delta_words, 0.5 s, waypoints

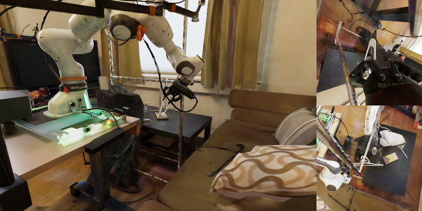R 53 286 1130, -54 79 31, -83 -55 -5, 40. Camera 596, 0 27 96, 100 0 0

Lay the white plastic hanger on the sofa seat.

R left 27 down 43 away 16 tipaway 0 close 1
